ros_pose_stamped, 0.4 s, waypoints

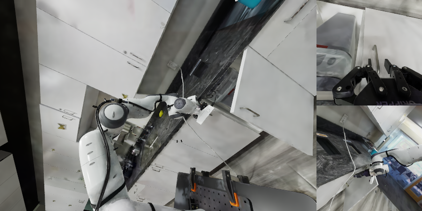R 631 49 -107, 40 31 -86, -59 81 1, 40. Camera 132 -454 406, 57 79 -21, 24 -40 -89
pose: {position: {x: 0.6307, y: 0.0486, z: -0.1075}, orientation: {x: -0.297, y: 0.918, z: 0.086, w: 0.247}}
gripper: {position: 0.0396}

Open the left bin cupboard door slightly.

pose: {position: {x: 0.6367, y: 0.0526, z: -0.1140}, orientation: {x: -0.299, y: 0.919, z: 0.080, w: 0.245}}
gripper: {position: 0.0401}
